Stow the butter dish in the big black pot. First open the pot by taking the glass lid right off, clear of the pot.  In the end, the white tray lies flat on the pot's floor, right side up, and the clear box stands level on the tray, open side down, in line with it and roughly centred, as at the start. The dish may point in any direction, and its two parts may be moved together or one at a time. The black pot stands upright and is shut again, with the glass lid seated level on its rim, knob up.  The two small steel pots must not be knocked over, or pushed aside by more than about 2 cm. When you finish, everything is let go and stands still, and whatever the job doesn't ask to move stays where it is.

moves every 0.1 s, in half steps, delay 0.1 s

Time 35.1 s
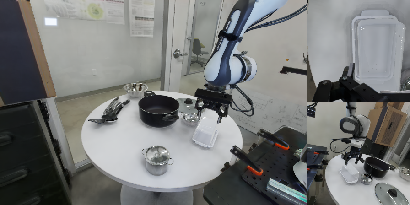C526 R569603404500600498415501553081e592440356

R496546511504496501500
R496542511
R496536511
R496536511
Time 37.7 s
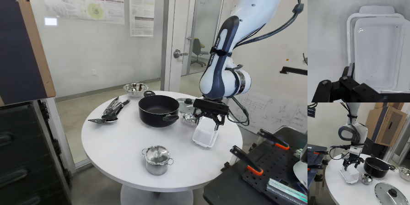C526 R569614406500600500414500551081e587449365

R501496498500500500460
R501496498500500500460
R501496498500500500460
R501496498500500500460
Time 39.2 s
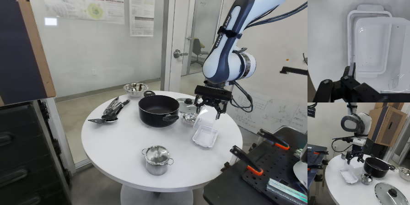C526 R567596407499600501413499549079e594438351

R479410455498464499490
R475436454499456497490
R473450455500450496490
R465460456500446496490
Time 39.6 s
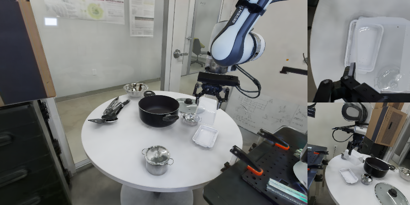C526 R563582401498600500406498533079e604430339

R461464457499444497490
R459472456501442498490
R458478458501442496490
R457486455501442496490
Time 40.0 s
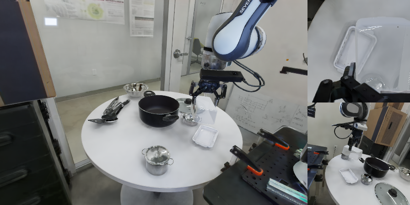C526 R556577394498600500400498507079e607428334

R455492455501442496490
R454496454500442496490
R451498455500442496490
R450498457501442496490
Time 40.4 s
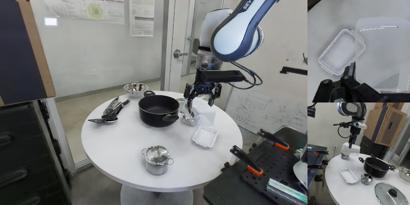C526 R549576387498600500402498478079e607428331

R450498459501444496490
R455504467501444496490
R459510473501444496490
R464538482501460498490
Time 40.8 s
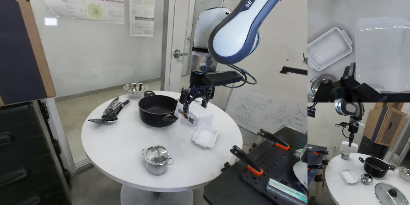C526 R542576379498600500412499452079e606428330

R466568487501474498490
R472572495501486498490
R476592501501492498490
R477602508
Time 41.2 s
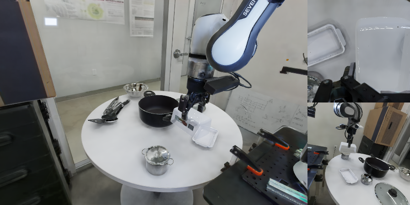C526 R540581375499600500419499441079e601429332

R478610513
R477618515
R479620515
R479614515
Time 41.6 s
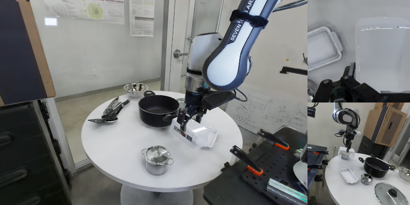C526 R540594375499600500420499440079e589434338

R481602516
R480588518
R481576516
R481564516
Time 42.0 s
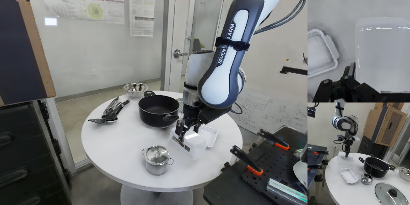C526 R539605375500600500420500440079e579442345

R483556515
R484548513
R484544513
R485542511
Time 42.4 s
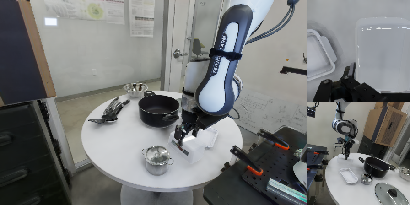C526 R539611375500600500420500440079e575446348

R485540511
R487542510
R487536510
R487530510
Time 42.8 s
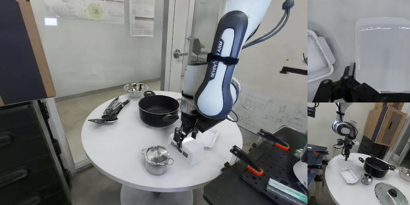C526 R539614375500600500420500440079e573448349

R487526510
R487522510
R487520510
R489520511
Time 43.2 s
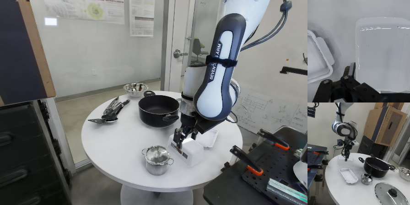C526 R538615375500600500420500440079e572449350

R490520509
R493516506
R497510503
hold
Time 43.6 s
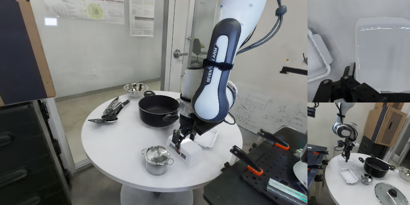C526 R537617377500600500420500439079e571451351

hold
R501496498
R501496498
R501496498
R501496498
R501496498
R501496498
R501496498
R501496498
R501496498500500500514
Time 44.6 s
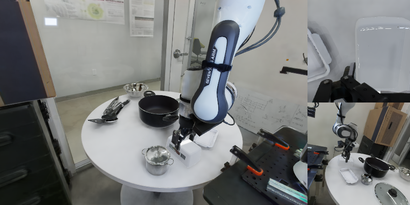C526 R537618377500600500420500439079e570452352

R501496498
R501496498
R502496501
R502496501
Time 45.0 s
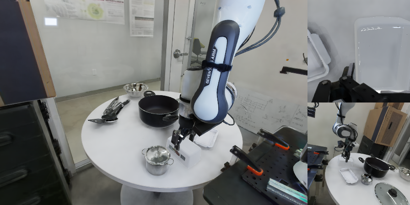C526 R537618376499600500421500439082e570452352

R504496501
R504498501
R504498500
R504498500
R504498500
R506474500
R506450500
R519430507499508497500
R534418513499514497500
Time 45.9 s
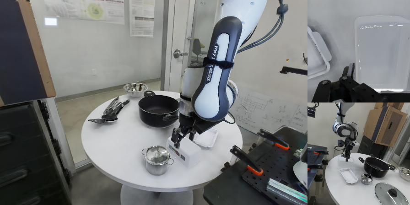C526 R537614377499600501420499440082e572449350

R545430516499528497500
R552446516499540497500
R558470516496548499500
R560486517496554499500
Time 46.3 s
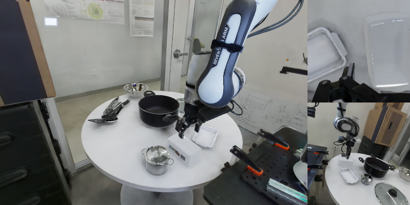C526 R542605381499600501413499450082e580442347

R562498522496556499466
R561502524496556499466
R558504527498556499468
R556504528500556500478
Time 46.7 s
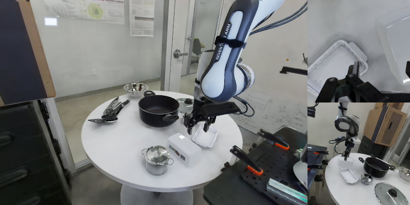C526 R552604384500600500403499474065e584440348

R556502528500558500488
R555502530502558501500
R556504533502558501500
R556504533502556501500
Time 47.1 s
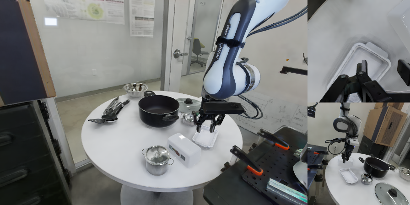C526 R562605388500600499400500502048e586440351

R555506534502556501500
R550506532502554501500
R534506524502542501500
R525508518502536501500
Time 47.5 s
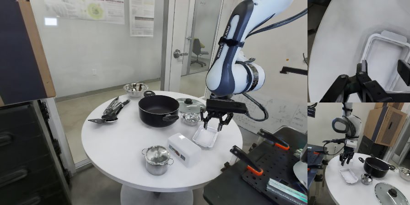C526 R571605393500600499404500527048e590440354

R519508516502532501500
R516510515502528501500
R514510514502526501500
R512510513502522501500
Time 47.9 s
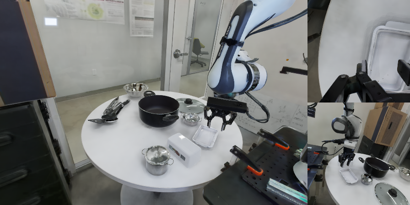C526 R576605395500600499409500540048e591440355

R510510513503520499500
R510512513503520499500
R510512513503520499500
R510512513501518498500
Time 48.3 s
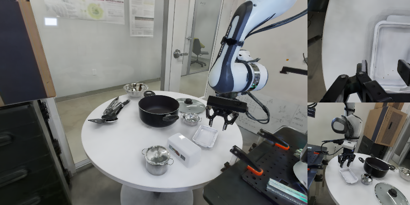C526 R578605396499600499412500548048e592440356

R507512509501512498500
R503512508501510498500
R500512506501508498500
R500512506501506498500
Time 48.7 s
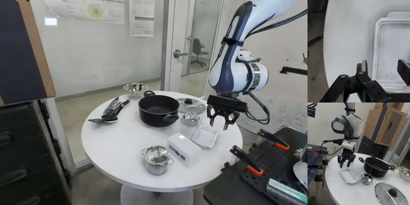C526 R579605397499600499414500551048e593440356

R500512506
R500512506
R499512508
R496508509
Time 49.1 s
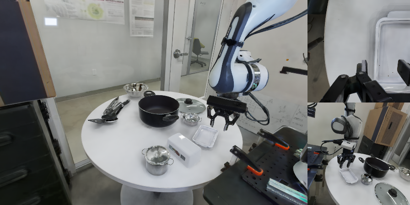C526 R579606397500600499415500553048e592441357

R494506509
R495502507
R497500503
hold
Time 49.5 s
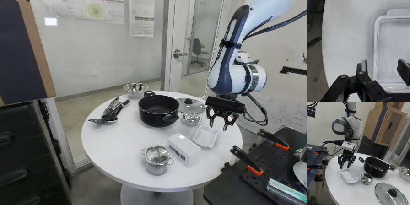C526 R579607398500600500416500554048e592442358

hold
hold
hold
hold
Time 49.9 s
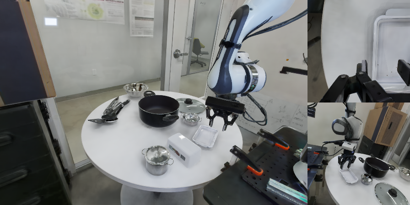C526 R579607398500600500415500553048e591442358

hold
R501518498
R501536498
R501556498
R500568500
